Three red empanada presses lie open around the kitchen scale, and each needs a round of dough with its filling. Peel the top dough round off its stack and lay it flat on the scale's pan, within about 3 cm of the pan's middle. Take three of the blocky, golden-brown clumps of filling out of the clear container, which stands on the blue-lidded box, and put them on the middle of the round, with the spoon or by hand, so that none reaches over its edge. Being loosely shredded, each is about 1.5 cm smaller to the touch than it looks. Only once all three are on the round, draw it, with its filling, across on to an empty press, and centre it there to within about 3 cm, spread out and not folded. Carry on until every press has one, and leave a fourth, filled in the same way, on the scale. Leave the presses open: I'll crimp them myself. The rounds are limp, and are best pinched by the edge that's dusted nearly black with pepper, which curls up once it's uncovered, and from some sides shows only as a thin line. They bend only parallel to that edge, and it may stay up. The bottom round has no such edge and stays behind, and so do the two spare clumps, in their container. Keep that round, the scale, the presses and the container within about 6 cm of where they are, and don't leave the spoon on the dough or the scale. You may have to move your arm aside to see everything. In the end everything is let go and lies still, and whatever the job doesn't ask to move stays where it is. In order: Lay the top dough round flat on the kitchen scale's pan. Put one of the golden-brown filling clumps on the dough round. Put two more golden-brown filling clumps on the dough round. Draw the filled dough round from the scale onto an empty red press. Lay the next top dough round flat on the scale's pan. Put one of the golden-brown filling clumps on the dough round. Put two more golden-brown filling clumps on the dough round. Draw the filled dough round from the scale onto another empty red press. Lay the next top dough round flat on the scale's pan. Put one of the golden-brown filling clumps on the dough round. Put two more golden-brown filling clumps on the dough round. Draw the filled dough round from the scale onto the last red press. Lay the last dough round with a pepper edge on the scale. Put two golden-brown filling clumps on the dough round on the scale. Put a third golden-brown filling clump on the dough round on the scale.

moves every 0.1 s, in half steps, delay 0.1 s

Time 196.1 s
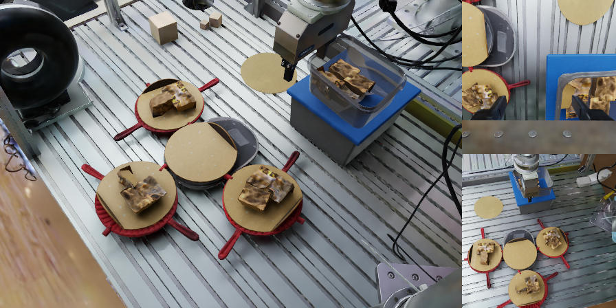C554 R536627395500600500425500434084

R690496540
R677496527
R593498510
R525500501
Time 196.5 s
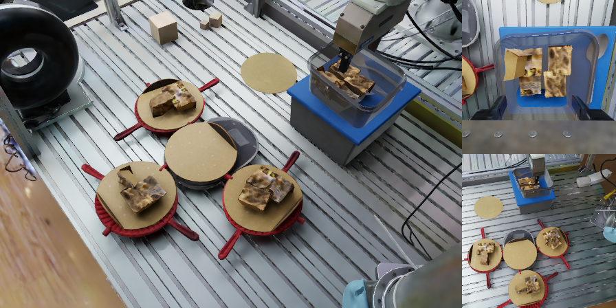C554 R564627401500600500425500434084

hold
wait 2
R501512498
R501524498500498500500
R501522498
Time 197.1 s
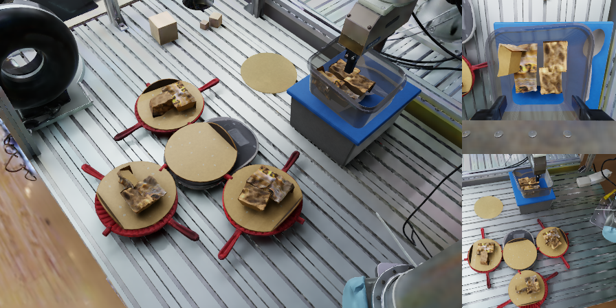C554 R565628400500600500425500434084

R500522500
R500526500
R500532500
R500530500
